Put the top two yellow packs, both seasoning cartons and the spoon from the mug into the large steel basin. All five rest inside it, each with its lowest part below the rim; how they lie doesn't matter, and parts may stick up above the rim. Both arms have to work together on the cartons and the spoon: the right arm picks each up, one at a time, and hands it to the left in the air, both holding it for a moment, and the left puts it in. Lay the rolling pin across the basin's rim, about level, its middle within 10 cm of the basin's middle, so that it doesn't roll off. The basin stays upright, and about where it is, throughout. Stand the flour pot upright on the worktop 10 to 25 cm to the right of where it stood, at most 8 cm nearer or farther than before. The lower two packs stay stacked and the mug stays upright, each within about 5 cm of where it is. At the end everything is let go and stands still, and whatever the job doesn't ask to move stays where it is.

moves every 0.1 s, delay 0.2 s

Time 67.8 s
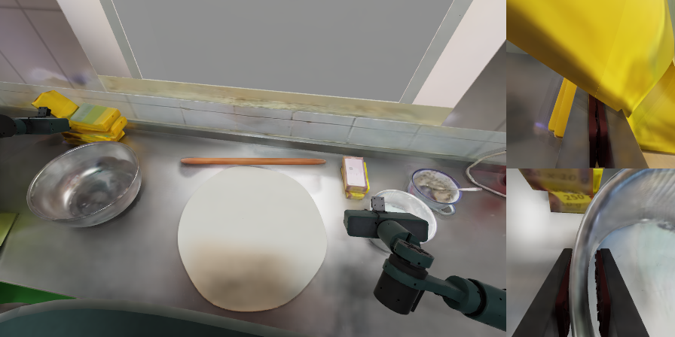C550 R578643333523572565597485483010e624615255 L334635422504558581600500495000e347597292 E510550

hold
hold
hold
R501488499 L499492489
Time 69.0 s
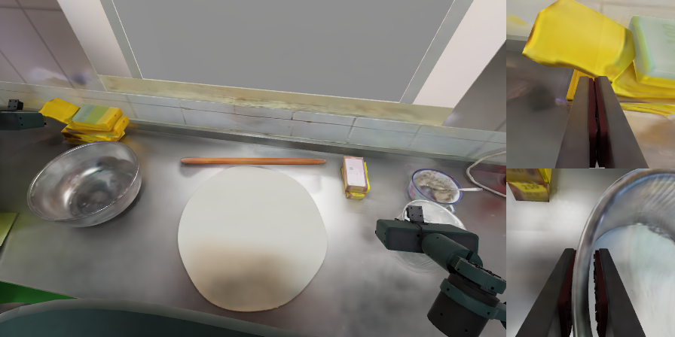C550 R596635319522573564597486482008e640612242 L334613406498560580600506498012e340594282 E510550

R540503484 L557489501491494531540
R525509491 L558489502492494532537
R512516496 L560487503493494530520
R504517499 L559490504492494529505
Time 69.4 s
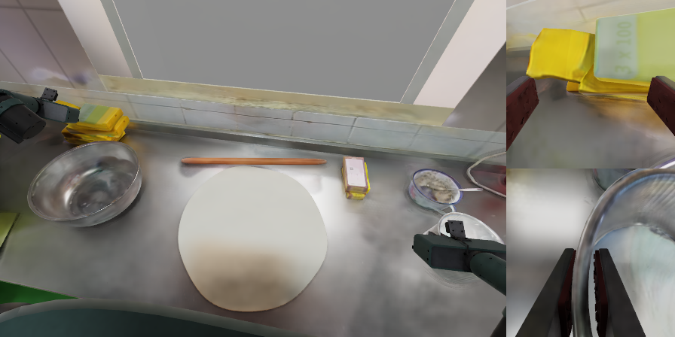C550 R610637312523573564597486482008e652608228 L355610405467563570590544502073e344590295 E510550

R501516500 L556493504492494530500
R500510499500500500526 L543507505492494530500
R501503499500500500526 L532520507492494530500
R501501500500499499515 L522528507492494528500
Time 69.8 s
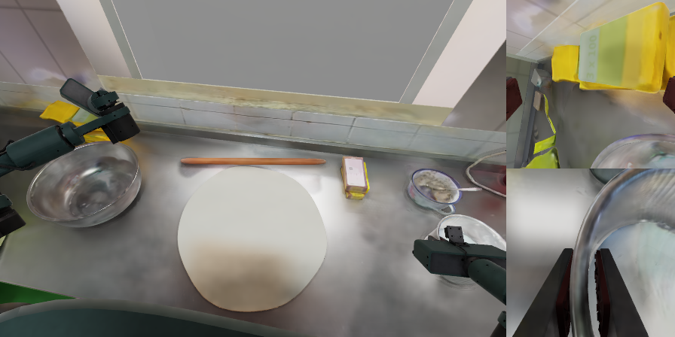C550 R612643312522572565597486482019e653607223 L381609406431545557555583502086e374591318 E510550

L515533507492494526500e563518504
L511525505494496520500e554517498
L509519503495498514500
L505508502498499506500
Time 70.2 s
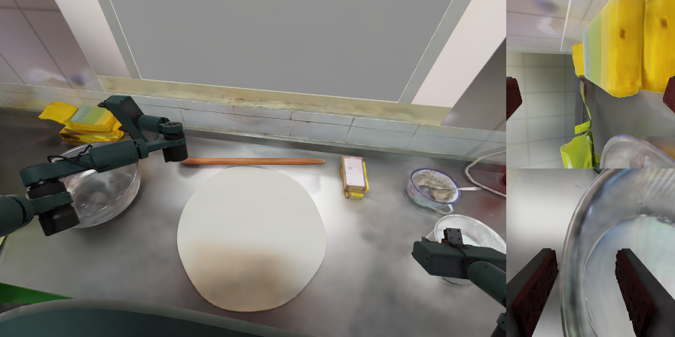C550 R612643312522572565597486482034e654607222 L387622408414520546519598495086e397595323 E510550

L503501500
hold
hold
hold
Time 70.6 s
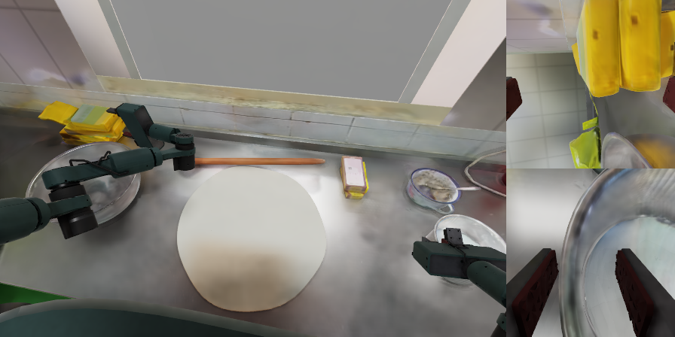C550 R612643312522572565597485483034e654607223 L387624409412515545513599493086e404597323 E510550

R499486499 L492510503
R499473498 L484521506
R497461501 L480519508
R493453503 L479515509e499507495
R478466522499500503540 L480508509e498505496
R464483539497500505540 L481504509
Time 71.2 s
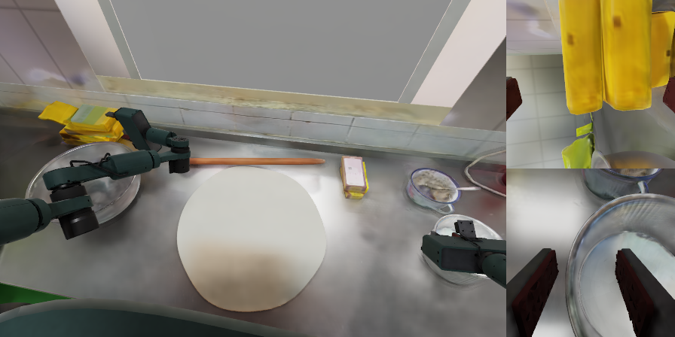C550 R611631312523573565597484483034e652606230 L381630412412515545514599494086e404597322 E510550

R458492546497500506536 L481501509
R458498548498500506518 L483500508
R457501547497499505500 L490500505500501500460
R457501547496499505500 L497500502500501500460
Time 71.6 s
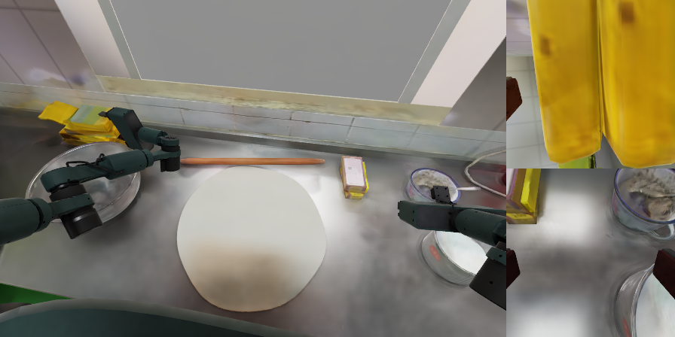C550 R595624331517577562598491483085e637606255 L372633416412515545514599493086e403597322 E510550

R460500545497500505500 L498500500500500500460
R463500541498500505500e459495527 L499500500500500500461
R472500530498500503500e465500517 L500500500500500500462
R480500520498500502500 L500500500500500500462
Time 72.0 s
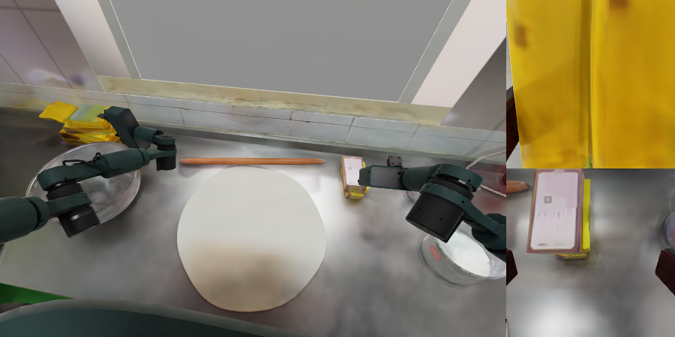C550 R579624350511581558599498484085e624603270 L371632417412515545513599493060e402596323 E510550

R489499510 L500500500500500500462
R498500502
hold
hold
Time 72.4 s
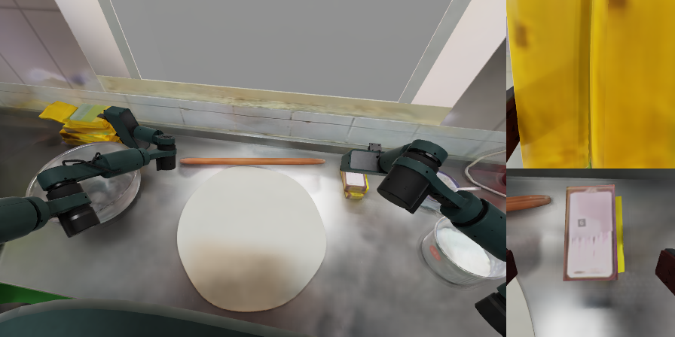C550 R574624356510582557599499484085e616602274 L371632417412515545513599493060e402597323 E510550

L499487497500501499490
L499474495499502498490
L498466487499503496490
L499460482499504494464
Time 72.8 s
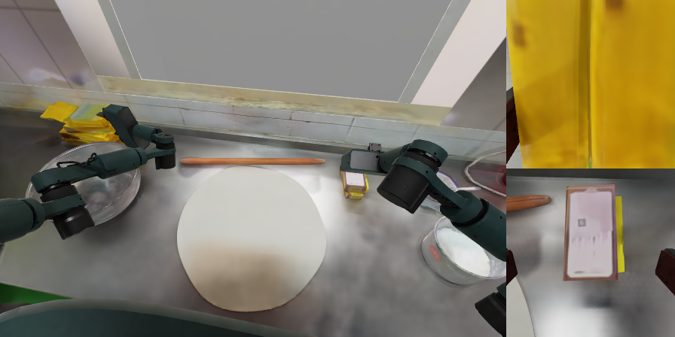C550 R574624356510582557599499484085e616602274 L371628416413517547515598491058e394598321 E510550

L501463467497509491465
L506467454495514488465
L506475445494513486490
L508480442494511485490e466507473
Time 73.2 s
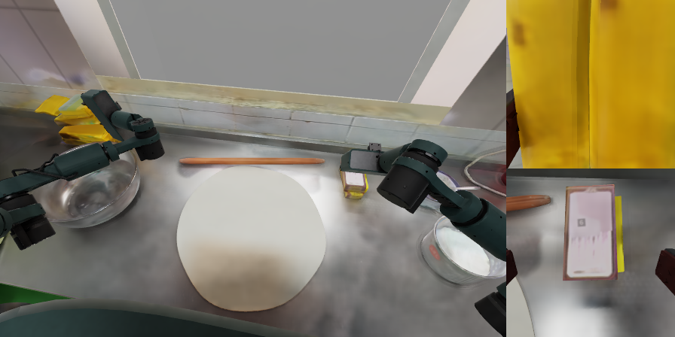C550 R574624356510582557599500484085e616602274 L373611402424532557527595484057e375599314 E510550

L509482440494505484490e486509482
L510485439493499483490
L511490440492495483490
L510495441492492483490
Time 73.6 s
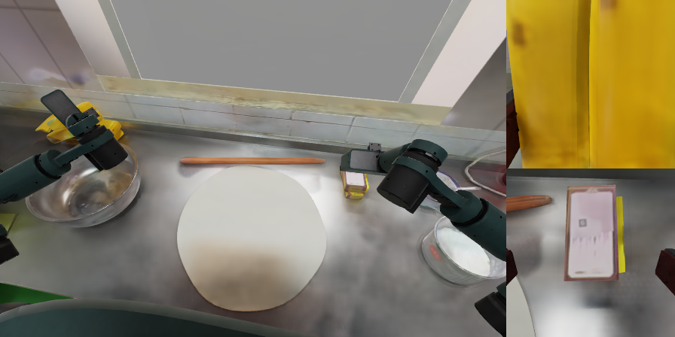C550 R573624356510582557599500484085e616602274 L376603379438551560545585473057e364602306 E510550

L505515458496490490490
L500534474499488497490
L497542484499489501490
L495542491500490504490
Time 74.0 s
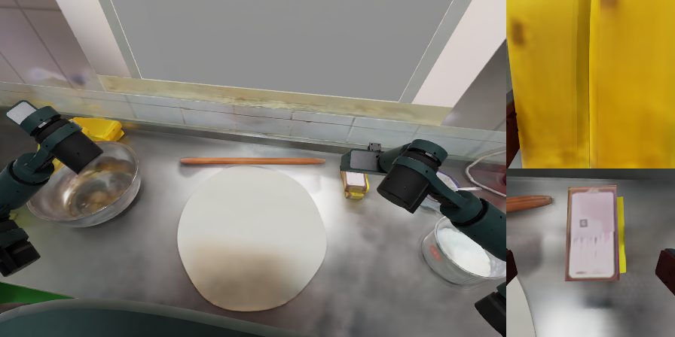C550 R574624356510582557599500484085e616602274 L379607357442567546564573476057e371608304 E510550

L496533495500494503490
L498524497500497501490
L499519499
L500519499
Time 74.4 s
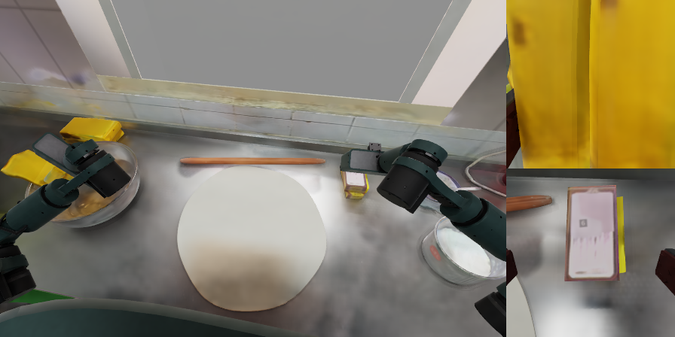C550 R574624356510582557599500484085e616602274 L377621355435565540564575482057e371615296 E510550

L500511499
L500502499
hold
hold
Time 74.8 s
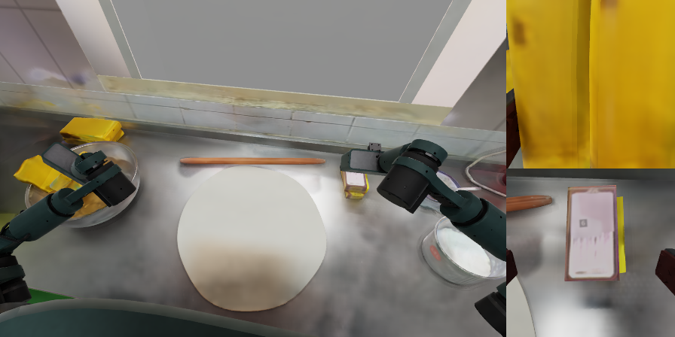C550 R574624356510582557599500484085e616602274 L377627354435565539564575482057e370617293 E510550

hold
hold
hold
hold
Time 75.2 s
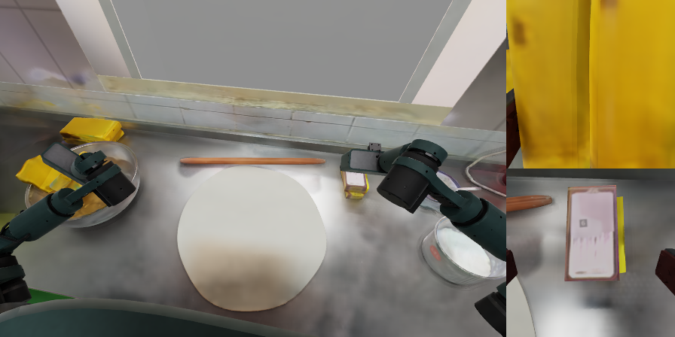C550 R574624356510582557599500484085e616602274 L377627354435565539564575483057e370617293 E510550

hold
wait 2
R503510504 L501505500498500495530
R506520508 L502509500497499491530
R506525508 L502510499497499490521
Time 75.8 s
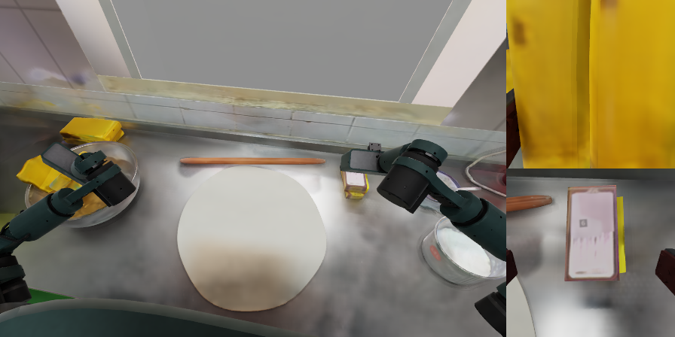C550 R573625356509582557599500484085e616602274 L377627354435566539565574483061e371617293 E510550

R505526507e495514488 L503510499497499489500
R503523504e493515488 L506509499496499490500
R501520501 L509508498496499490500
R500517500 L514506498496499490500
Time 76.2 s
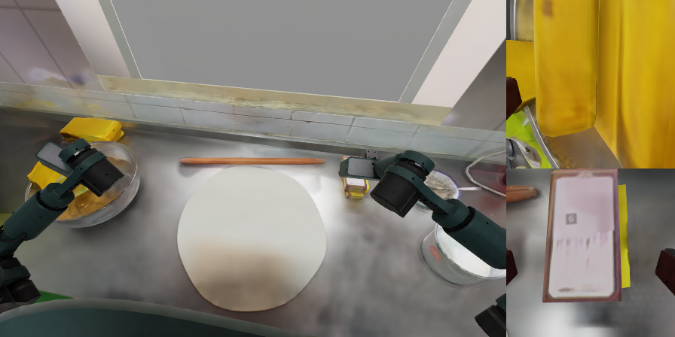C550 R576635359510582556599499484085e616606270 L378631354445576535576563481086e372619291 E510550

R500516500 L517504497496499491500
R500509500500500500460 L515494499497499493500
R501503500500500500460 L514486501497499494500
R500501500500500500472 L512471509498502496500
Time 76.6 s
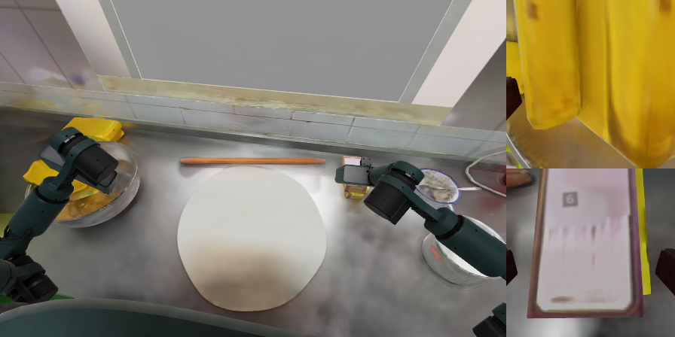C550 R576643359509582556599500484070e615610267 L385632353457586528584549479086e378619295 E510550

R500501500500500500486e495504497 L511459516500505497500
R500500500500500500486e495505497 L516462532500511494500
R499500499500500500486 L522469545499516491500
L518477537500513493500
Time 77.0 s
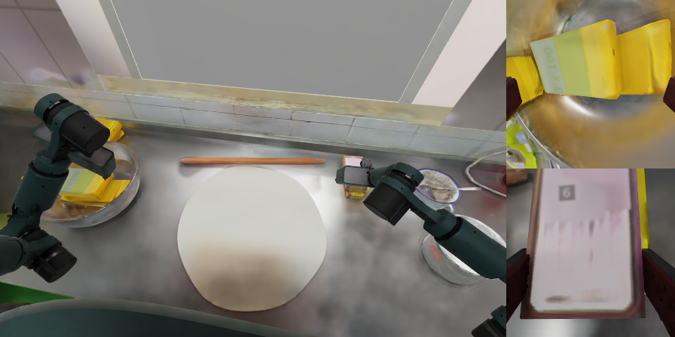C550 R576643360509582557599500484058e614610267 L389620358464589529586544473086e383613304 E510550

L512484525500510495500
L506493512500505497500
L502498503
hold
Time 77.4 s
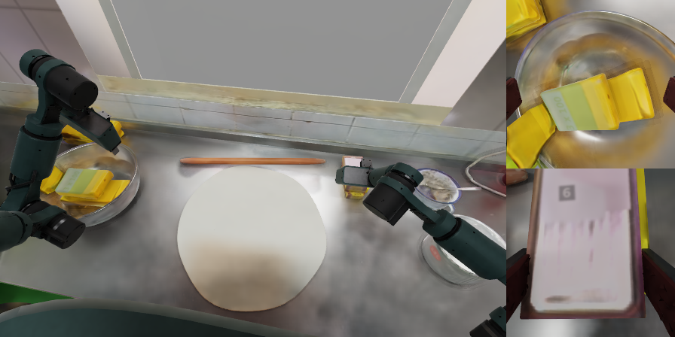C550 R576643360509582557599500484058e614611267 L396611372477592533583536457086e386605313 E510550

hold
hold
R500487500 L514499500499499496485
R500474500 L528498499498498492485
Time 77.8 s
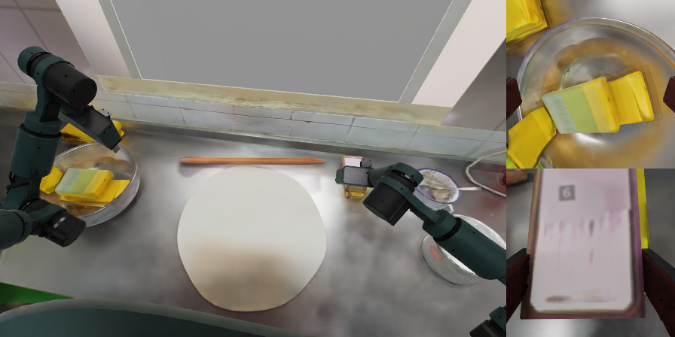C550 R576643360509582557599500484058e613610267 L396611372478592533583536457086e388604314 E510550

R491463498501500504490 L545495498497497487494
R482456494502499507490 L558494498496496484500
R463466487503498514490 L564493498496496482500
R448478481504497520490e479517489 L566493497496495481500
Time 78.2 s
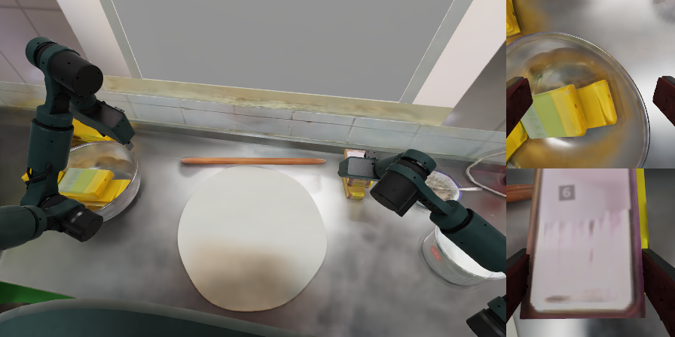C550 R572629358505582557599505485058e611609269 L414610371493596528590518461072e400603316 E510550

R443486478504496521490e476522482 L566494495496495481500e540496499
R441490478504497522490 L566495493496496481500e537498495
R441491478504497522490 L566496490496496481500
R442491477504497522490 L566496489496495481500
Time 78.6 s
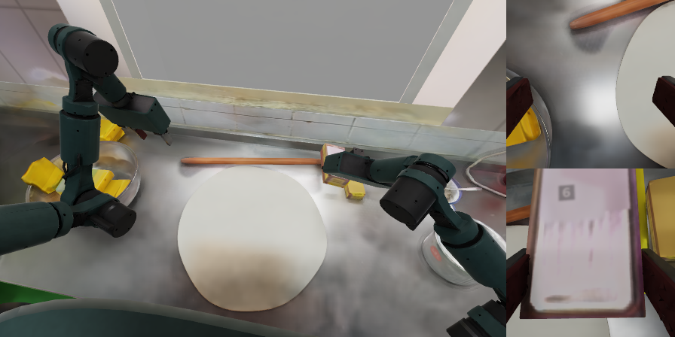C550 R548621349477575562593536490058e604615264 L443607369519596522594488468072e419602316 E510550

R446491479504497521490 L565497486496495481500
R449491480504497519490 L564498484496495481500
R463494485503498514490 L564499481495496481500
R475496490502498510490 L563499480495496481500
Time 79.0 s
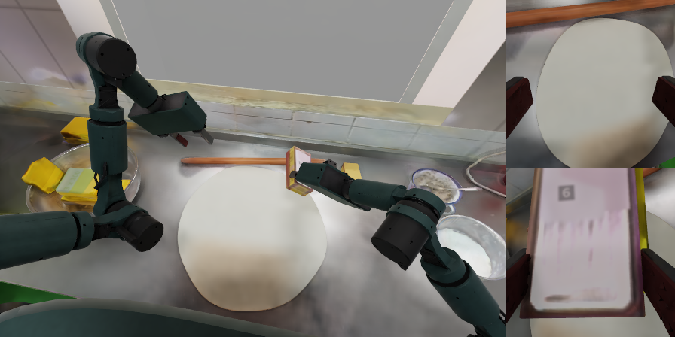C550 R524617341453559565577564497058e596623254 L471606363544588518589460477072e436603308 E510550

R488498495501499505490 L559500481496495482500e525513468
R497499498 L555500481496496483500e521513467
L540501485497497488500
L527501490498498492500
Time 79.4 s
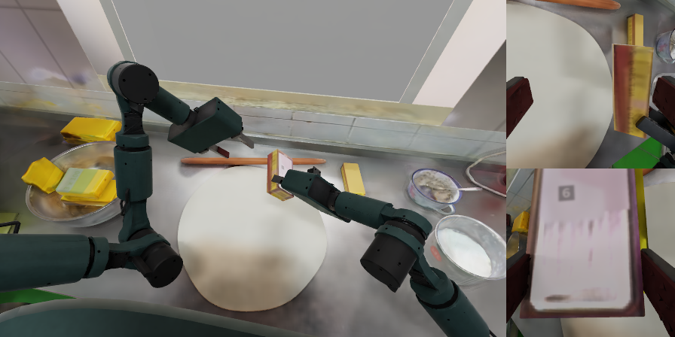C550 R518616338447554565571570500058e592626249 L494605355564575517577438486072e447607297 E510550

L514500495499499496500
L503501499
hold
hold
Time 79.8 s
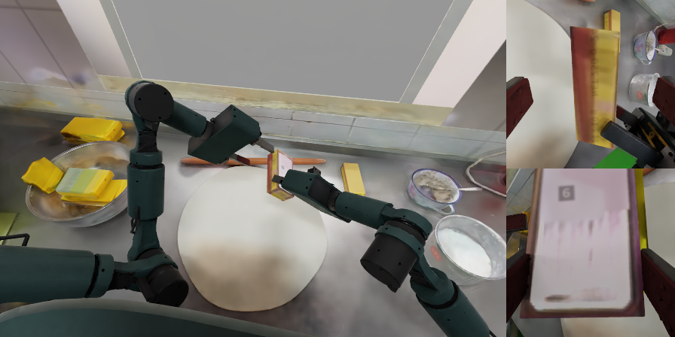C550 R518616338447554565571570500058e592626249 L504606351570569517571430490072e451609289 E510550

hold
L510508502
L518516504499499500500
L520520504
L520520504
L518518503
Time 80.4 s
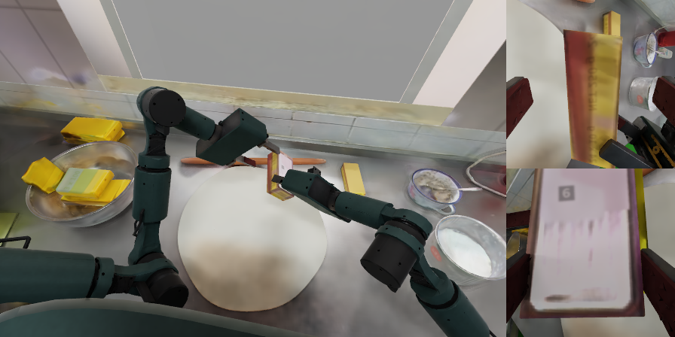C550 R518616338447554565571570500058e592626249 L510611353571569517571430491072e452610287 E510550

L515515503
L508508502500500500460
L503503501500500500460
L501501500500500500469
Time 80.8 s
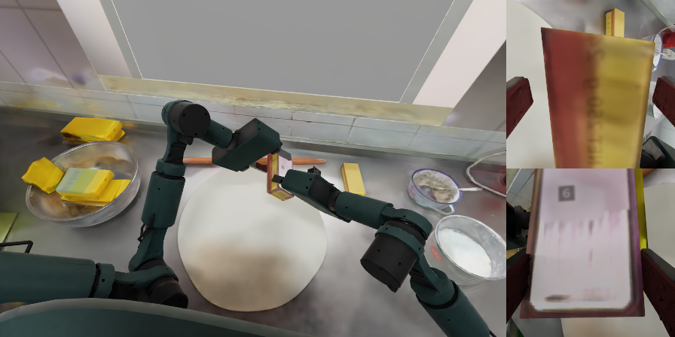C550 R518616338447554565571570500058e592626249 L516617354570569517571430491057e452611285 E510550

L500500500500500500486
L500500500500500500488
L500500500500500500488
L500500500500500500488
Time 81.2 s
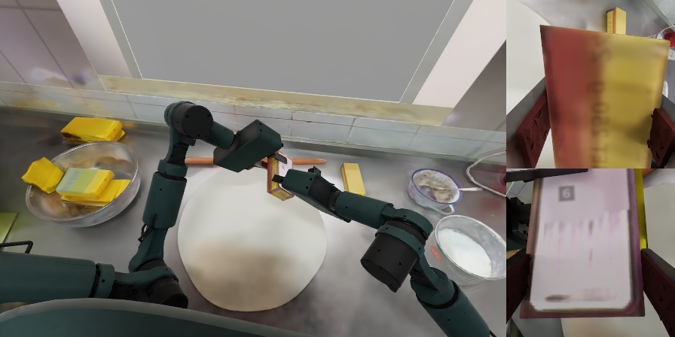C550 R518616338447554565571570500058e592626249 L516617354570569517571430491039e452612285 E510550

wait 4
R500500500500500500529
R500500500500500500529
R507493492500500500517
R514486483
R530491487499501494483 L486499504502506502490
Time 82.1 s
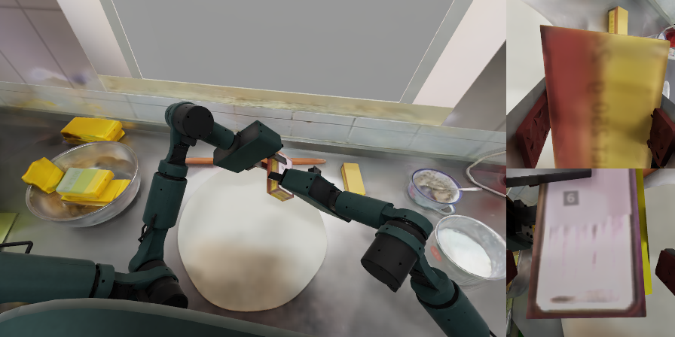C550 R518613337446553566571571501085e593625249 L516618354570570517571431491039e451612286 E510550

R544499494498501488483 L472498507505512504490
R549512510498501484494 L454496513508518507490
R550524524497501480500 L441496516509523510490
R551528528496501479500 L436494518510524511490
